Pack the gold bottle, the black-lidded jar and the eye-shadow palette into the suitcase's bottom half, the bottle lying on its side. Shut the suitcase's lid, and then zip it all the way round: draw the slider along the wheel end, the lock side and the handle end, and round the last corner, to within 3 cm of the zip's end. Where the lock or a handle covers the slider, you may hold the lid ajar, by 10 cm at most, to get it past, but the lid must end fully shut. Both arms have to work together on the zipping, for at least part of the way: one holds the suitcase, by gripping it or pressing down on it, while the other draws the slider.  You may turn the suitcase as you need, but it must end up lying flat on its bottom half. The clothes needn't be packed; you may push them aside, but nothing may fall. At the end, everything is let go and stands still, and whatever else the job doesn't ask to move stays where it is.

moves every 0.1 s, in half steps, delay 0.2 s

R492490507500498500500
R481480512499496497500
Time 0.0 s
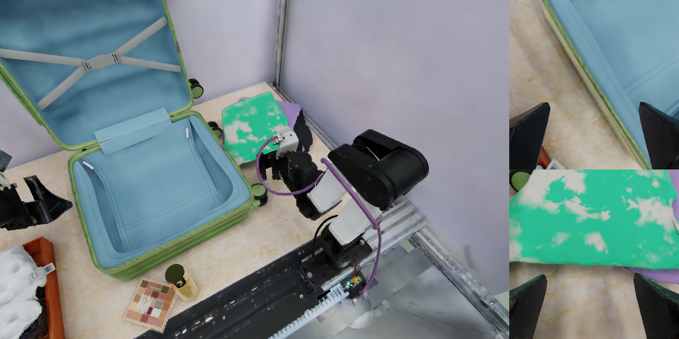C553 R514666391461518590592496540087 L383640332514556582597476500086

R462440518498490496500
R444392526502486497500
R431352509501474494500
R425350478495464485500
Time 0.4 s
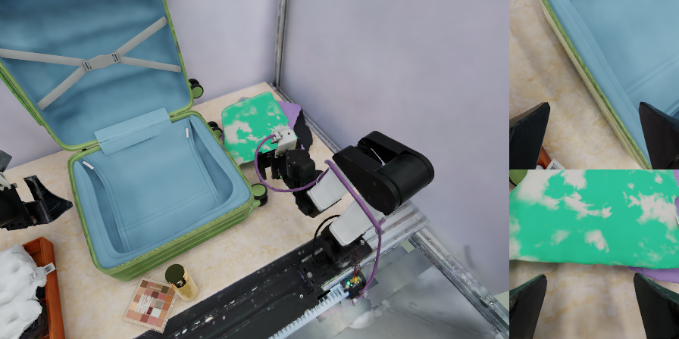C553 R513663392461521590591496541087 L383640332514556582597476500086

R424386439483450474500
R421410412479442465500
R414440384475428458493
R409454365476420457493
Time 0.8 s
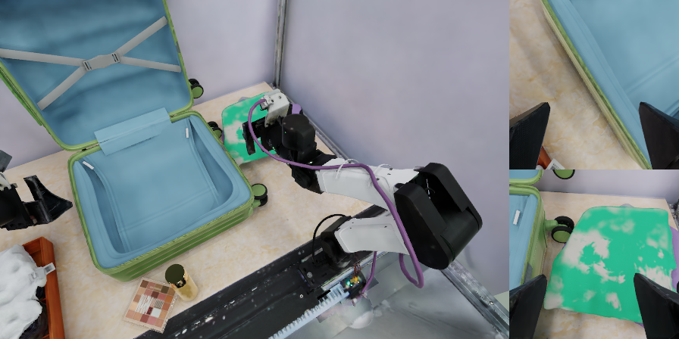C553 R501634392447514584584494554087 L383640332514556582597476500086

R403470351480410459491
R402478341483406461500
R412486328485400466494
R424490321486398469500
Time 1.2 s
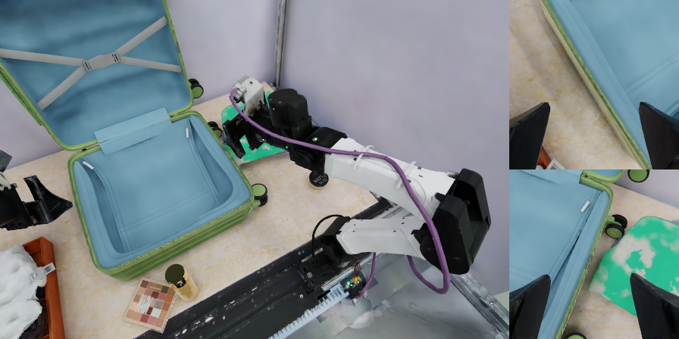C553 R486623375424530558557488581079 L383640332514556582597476500086

R444492312487396474494
R456490307489394480500
R470512306488396484494
R481534307486398488500
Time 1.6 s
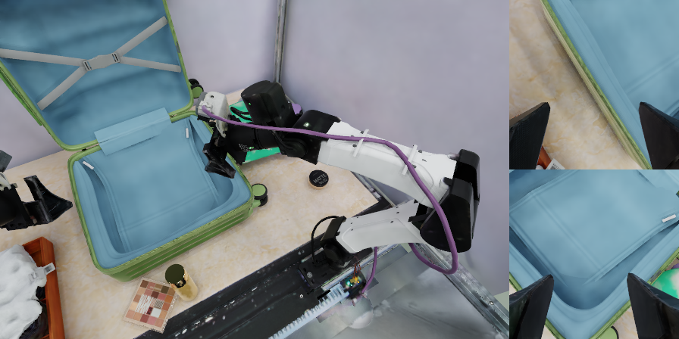C553 R474621351412545515512490599073 L383640332514556582597476500086

R498576333488412493495
R508606360489426496500
R521634378490448501500
R519630386490466510500
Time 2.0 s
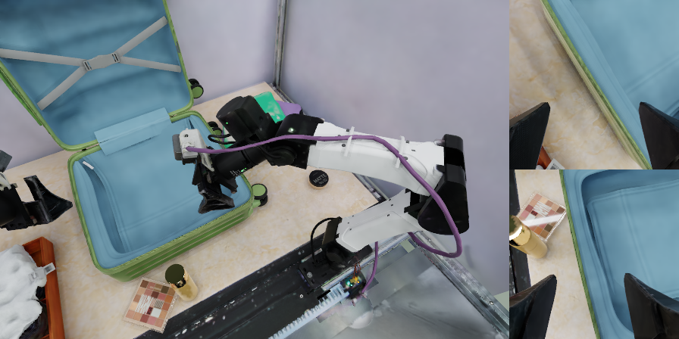C553 R470628325418551473467497594067 L383640332514556582597476500086

R496594385491492527500
R475556387490516542500
R453508416490530545500
R441478450489540544500
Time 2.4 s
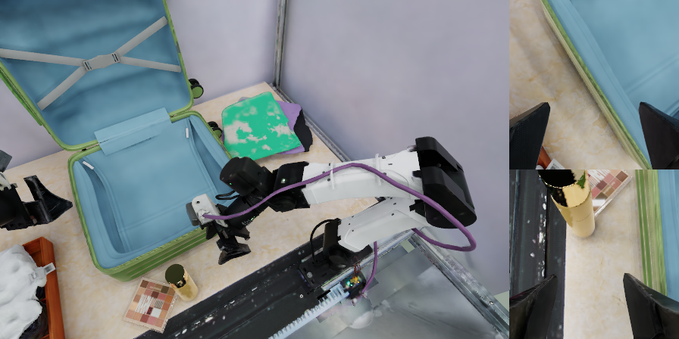C553 R477656306428554456450506587066 L383640332514556582597476500086

R438452492491538536500
R449452508493530528500
R469466510495518518500
R483478506496512511500
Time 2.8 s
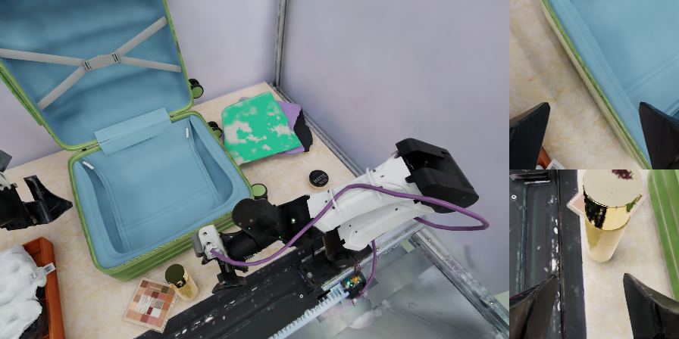C553 R473659296418542462459501591066 L383640332514556582597476500086

R490486501496506507500
R494490499497504505500
R495492497
R498496496
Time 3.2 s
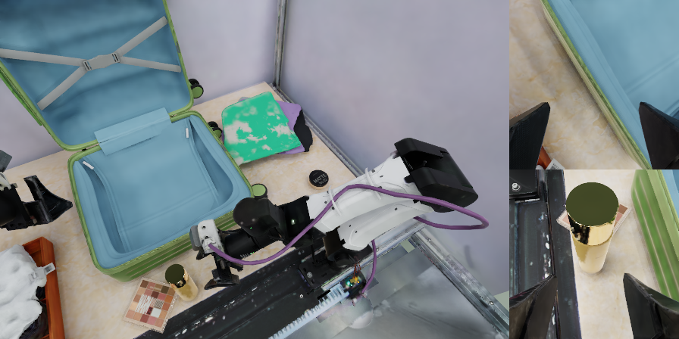C553 R471656297414538467464500593066 L383640332514556582597476500086

hold
hold
hold
hold
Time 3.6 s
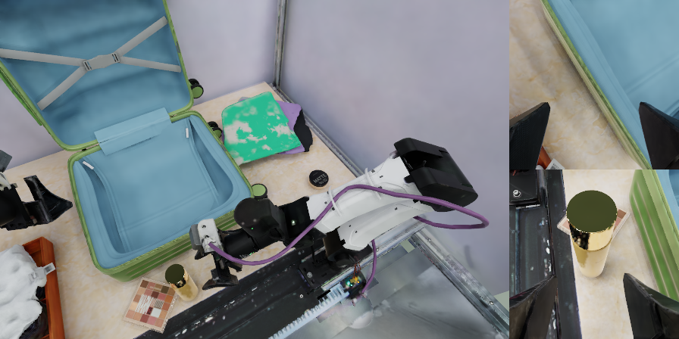C553 R470655297413536467465500594066 L383640332514556582597476500086

R492512498499504506500
R485522494495508513500
R466538490493514524500
R447538488489520535500
R430510490490520538500
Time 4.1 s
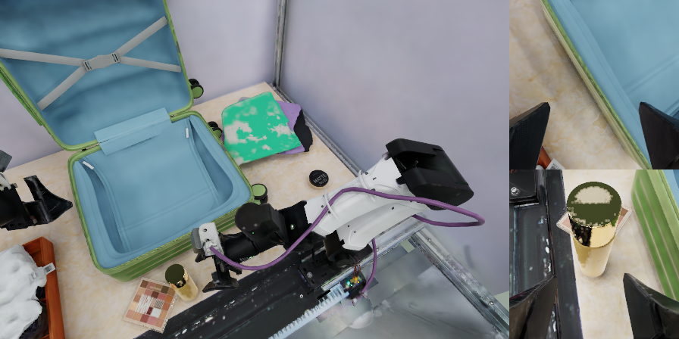C553 R470660296412536468466501594066 L383640332514556582597476500086

R419474493492516539500
R417434496491512541500
R418424495493508537500
R437438494494506527500
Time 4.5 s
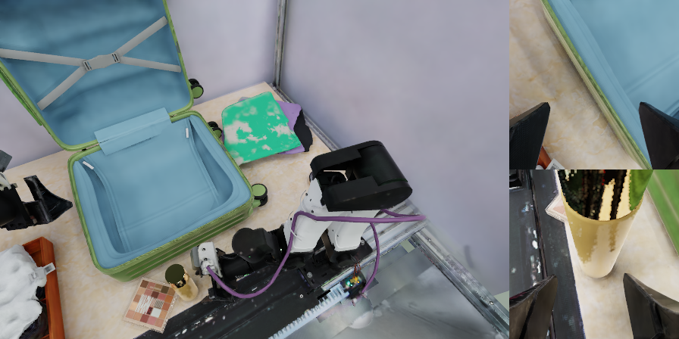C553 R466674294410534473472501596066 L383640332514556582597476500086

R458454497496504519500
R475466500498502512460
R479472500499502511460
R479476500498502508460
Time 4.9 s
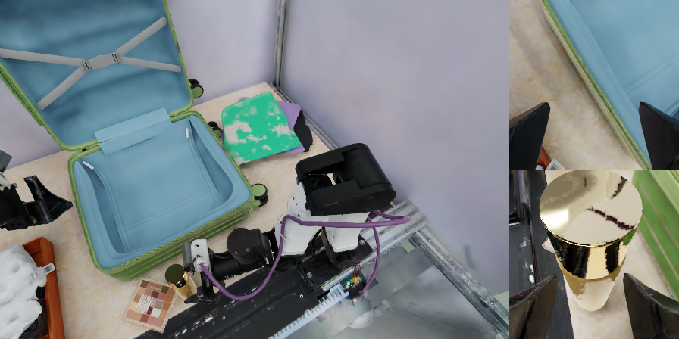C553 R459668293406524474474500596061 L383640332514556582597476500086

R480476498498500508460
R482476499498500508460
R484476500498500508460
R487476499498500508490
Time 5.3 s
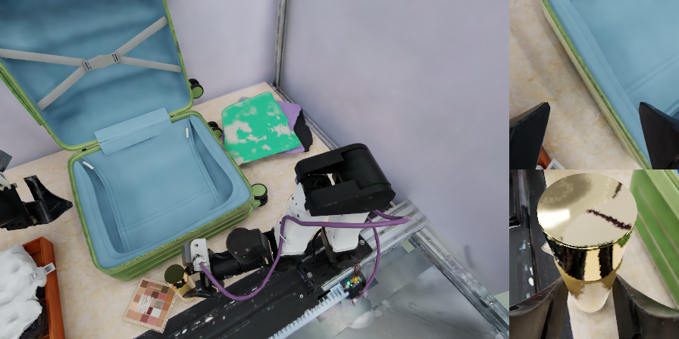C553 R458668293406523475474500597043 L383640332514556582597476500086

R488478500500500509490
R493482501499500506490
R495486502
R497486501
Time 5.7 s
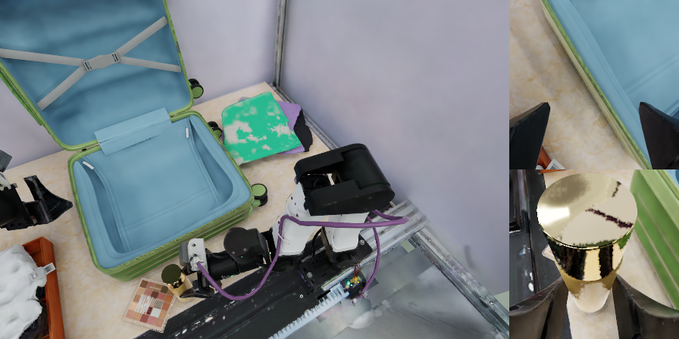C553 R457667293406522475474500597043 L383640332514556582597476500086

R496488502
R497488501
R497488501
R497488501
R497488501
R497490501
R498490499
R498492499
R500494500
hold
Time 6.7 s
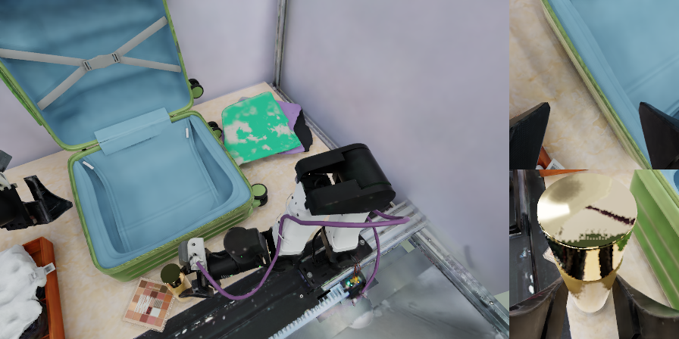C553 R457666293406521475474500597043 L383640332514556582597476500086

hold
hold
hold
R502504501
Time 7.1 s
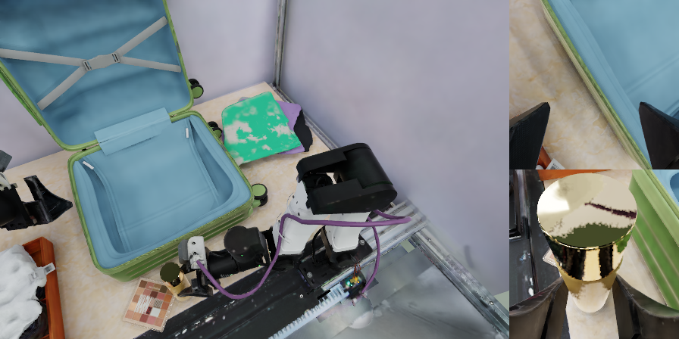C553 R456665293405520475475500597043 L383640332514556582597476500086

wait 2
R500504500
R501504498
R501504498
R505490496
R505476491
R509432489504494493490
R509398484505488487490
R508366486509478475490
R510362487513470461490
R501402510514474434490
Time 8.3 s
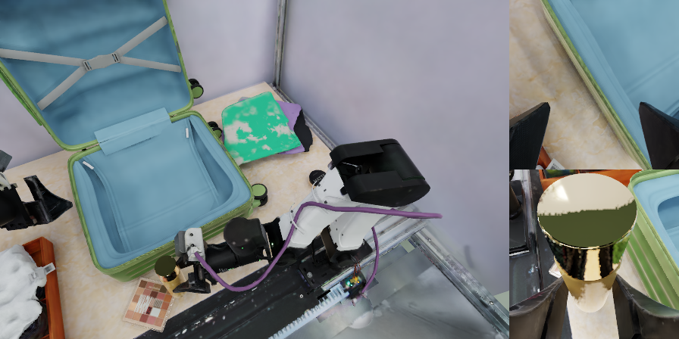C553 R455650293405516474474500596043 L383640332514556582597476500086

R495446534514484411490
R482494572503506389490
R472514602494524377490
R487540633485544372490
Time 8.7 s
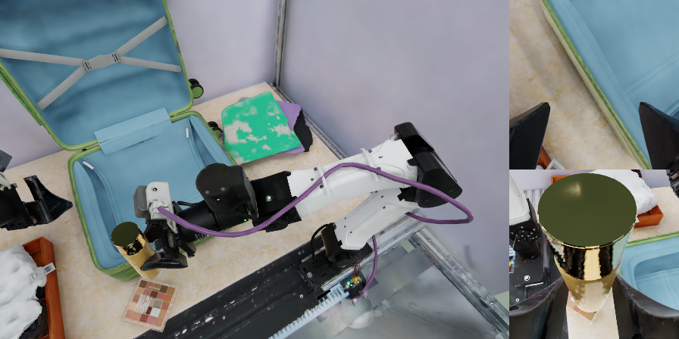C553 R449617295408521468467499594043 L383640332514556582597476500086

R512558654477558367490
R548596658471568369490
R576626654468572369490
R596654635468570378490
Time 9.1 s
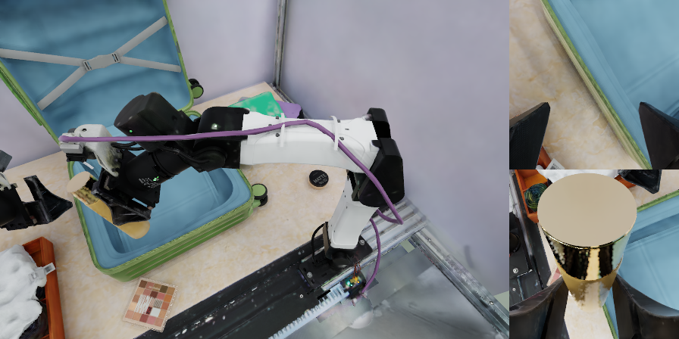C553 R437610314417553482487513598043 L383640332514556582597476500086

R609670608470562386490
R611666579471554401490
R601650562473548413490
R593638555476544424490
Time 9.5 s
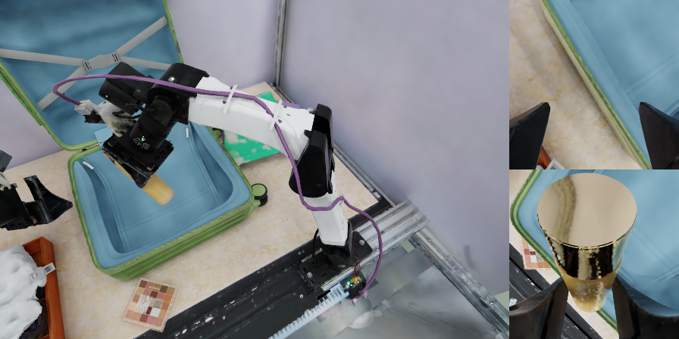C553 R441625341444583499530521593043 L383640332514556582597476500086

R590632556478544430490
R594630549477542432490
R601630546476542433490
R612628538474542432490
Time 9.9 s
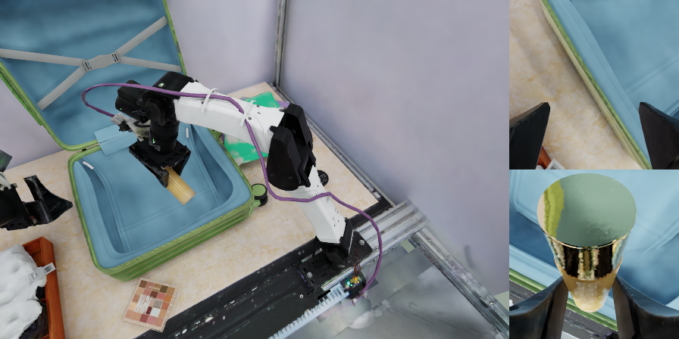C553 R448644353467595501554518582043 L383640332514556582597476500086

R622628532473542430490
R621624514472534431490
R613618495470528435490
R597600475472516445490
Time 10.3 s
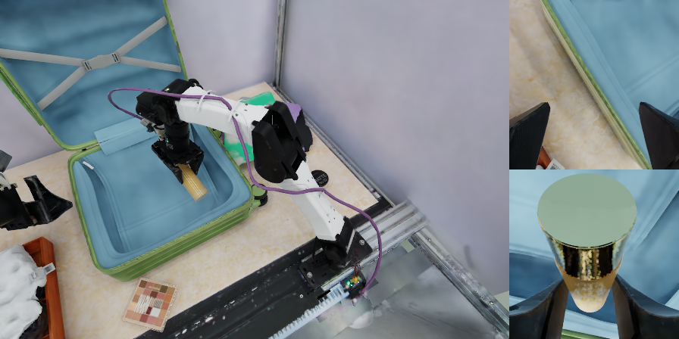C553 R455659365483599500573512568043 L383640332514556582597476500086

R579580458473508455490
R571568453474504460490
R565564454475504463490
R565566454473504462490
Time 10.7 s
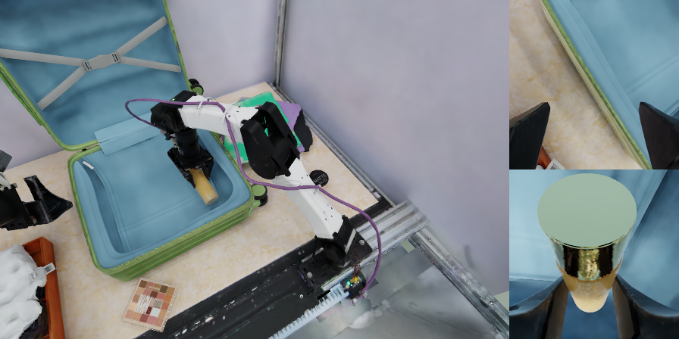C553 R460671369494600497580507560043 L383640332514556582597476500086

R568566453472504461490
R571554453473502462490
R571548453473502462490
R572544451476500461490
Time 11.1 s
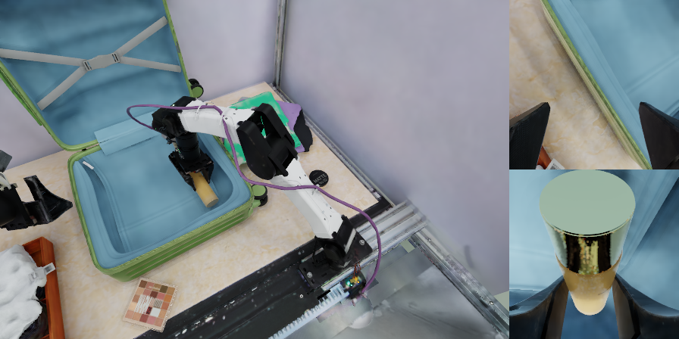C553 R459676369495600496580507559043 L383640332514556582597476500086

R572542451476500461490
R572538451476500461490
R573536449475500463490
R569534452477500464490
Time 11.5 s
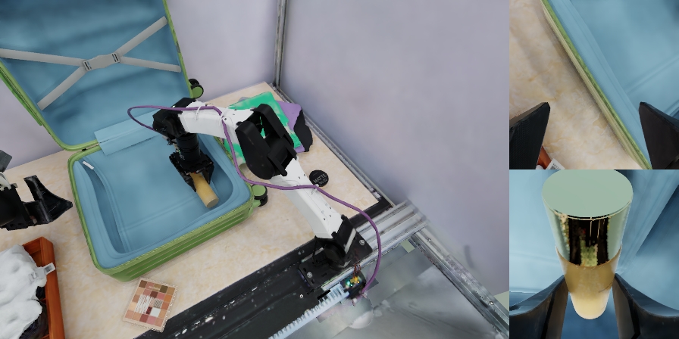C553 R459677369495600495581507559043 L383640332514556582597476500086

R565524454478500467490
R567524455478500467490
R567524455479500468490
R567524455479500468490
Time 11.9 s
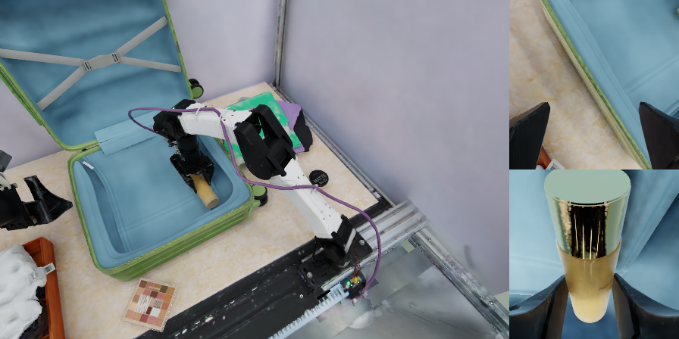C553 R460678369496600494581507559043 L383640332514556582597476500086

R567524455479500468490
R567524455480500466490
R567524455480500466490
R566524457479500468490
R565524454478500467490
R565524454478500467490
R500500500500500500490
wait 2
R504502498
R504502498
R504502498
R504500498
R504500498
R504500498
R504506498
R505512496
R505518496
R505522496
R505522496499500497522
R505522496499500497522
R505522496498500496522
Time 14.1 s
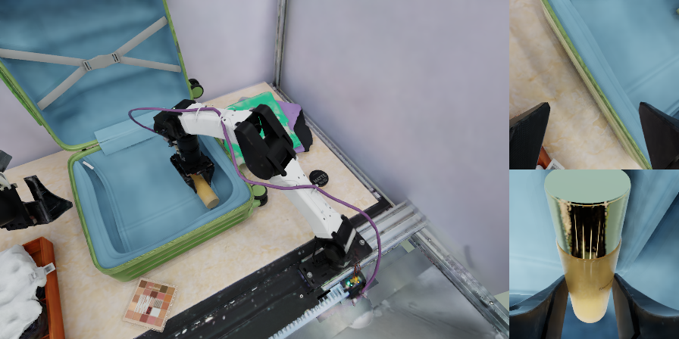C553 R460678369496600494581507559043 L383640332514556582597476500086

R508510493496500495500
R515496490494500494500
R518492489495500493500
R518492489495500493500
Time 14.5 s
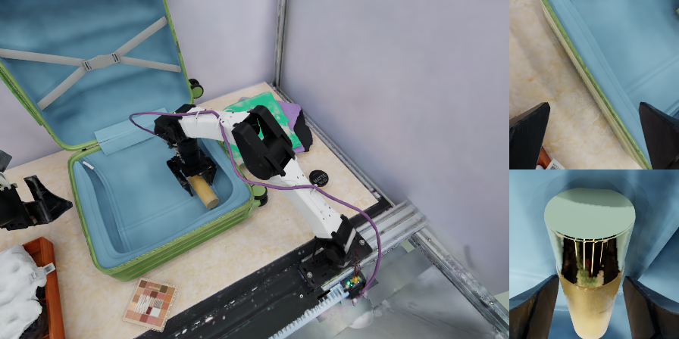C553 R458682370494600496581508559064 L383640332514556582597476500086

R517478491496500491500
R517464491495498488500
R517422487499494486500
R518382485503490483500
R529344468521476500500
R544326451538462515500
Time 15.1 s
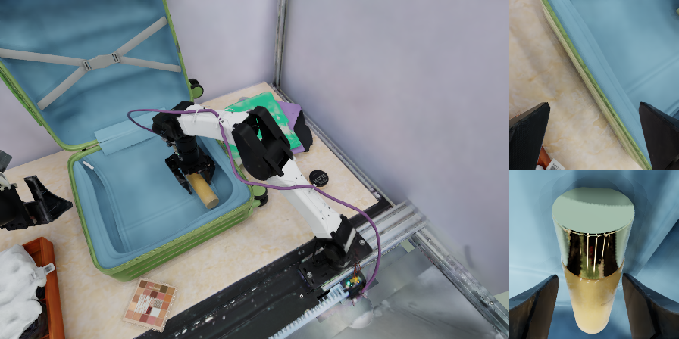C553 R457678371494600496581507559064 L383640332514556582597476500086

R588336467544466520500
R594322512551476536500
R604350573548500537505
R624398605538520526505
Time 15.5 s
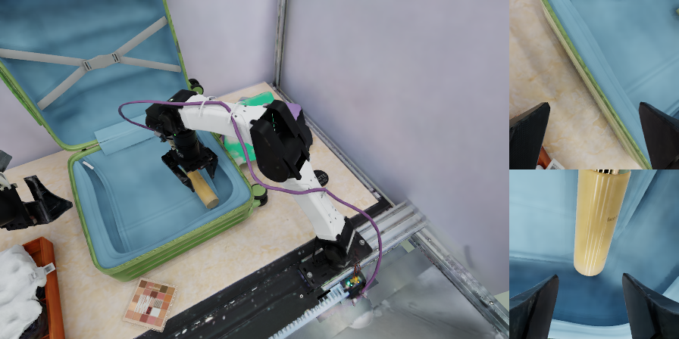C553 R464660363491599505572503569064 L383640332514556582597476500086

R646446604526532510507
R659474584519534504500
R664480556519534504506
R664474540524534507500
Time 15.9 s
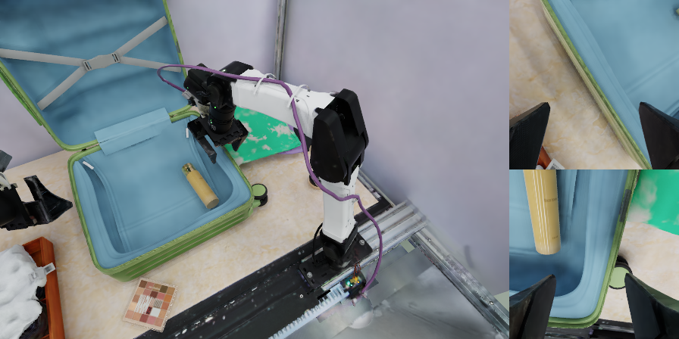C553 R483646377478595523580504560070 L383640332514556582597476500086

R665480529526536508505
R664494524527536506500
R661516513526538503506
R657532507524536502500
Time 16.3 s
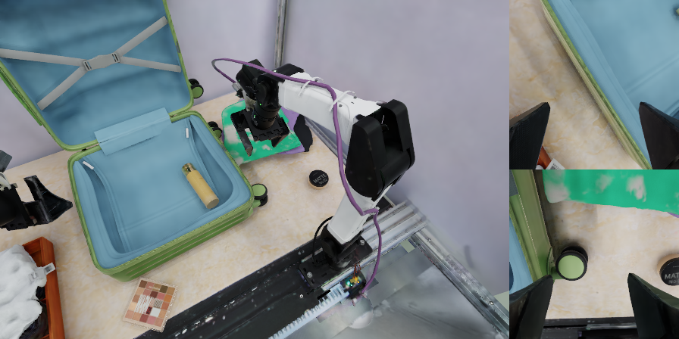C553 R508647382482593532591503541076 L383640332514556582597476500086

R649544493525536500506
R641552486528536500500
R621554477528532500505
R604556474526528499500
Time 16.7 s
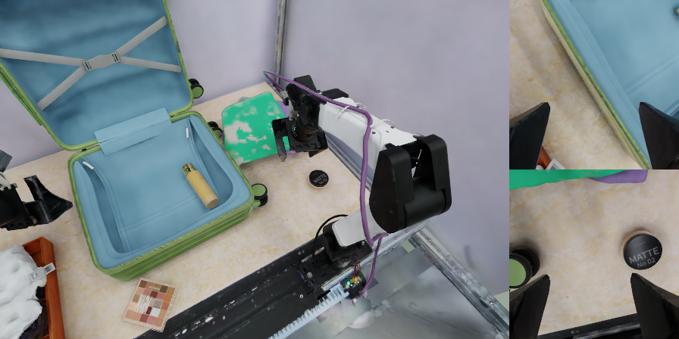C553 R534656380491590542598501518082 L383640332514556582597476500086

R571536485524518498500
R548522493520510497500
R522500506515502497500
R510492510513498498500
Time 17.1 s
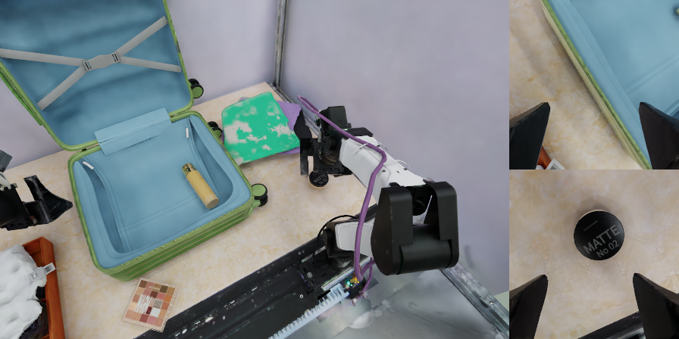C553 R551667374500587550600500499085 L383640332514556582597476500086

R504488509508496498500
R502490505506496497500
R502490501504496498500
R502492501504496498500
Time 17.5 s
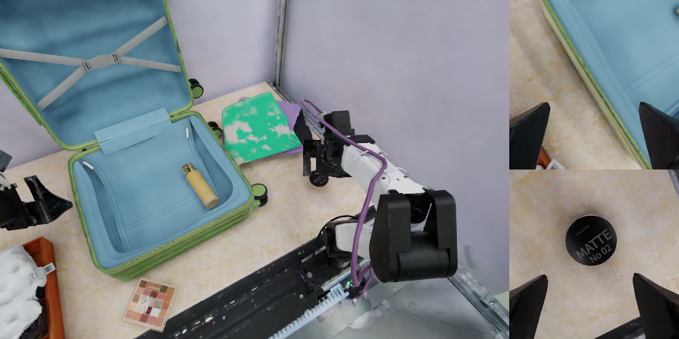C553 R553668375501585553600500497085 L383640332514556582597476500086

R503492499
R501494498
hold
hold
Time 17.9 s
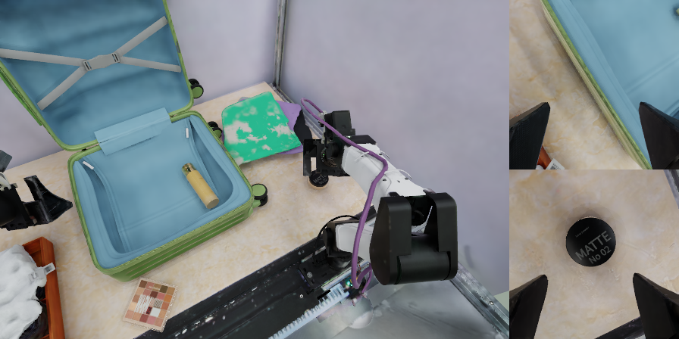C553 R553667375501583555600499499085 L383640332514556582597476500086

hold
hold
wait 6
R498504499
R497506501501500503500
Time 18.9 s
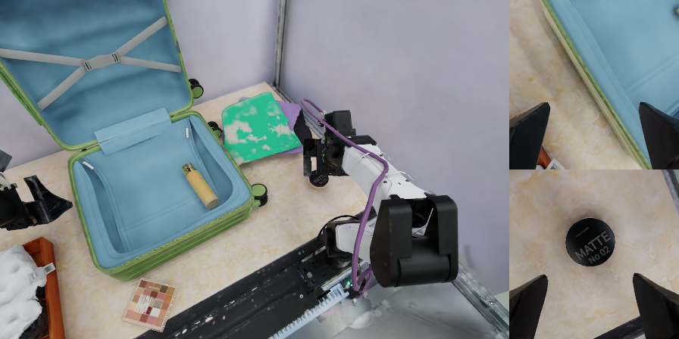C553 R553666375501583555600499499085 L383640332514556582597476500086

R496506502
R498506503
R499500506
R498498508
R498498508
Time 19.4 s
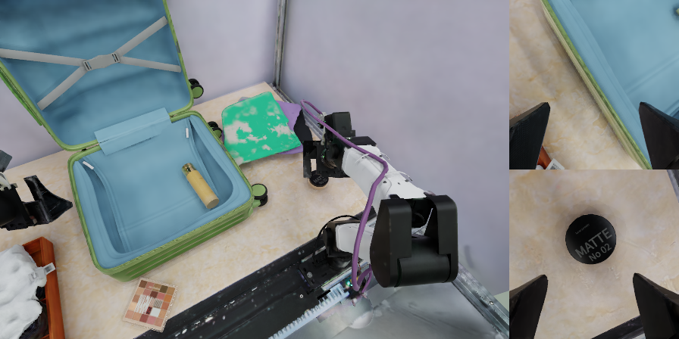C553 R553667374501584554600499500085 L383640332514556582597476500086

R498498508
R498500508
R499500506
R500500504
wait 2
